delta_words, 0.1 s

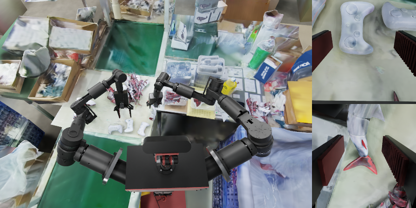R -46 1263 651, -12 99 11, -97 -10 -20, 50. L -258 1224 544, 4 88 -47, -100 1 -7, 77. Camera 1318, -2 88 47, 100 2 0

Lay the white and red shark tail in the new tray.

R down 7 tipaway 0 open 2 L right 0 open 1
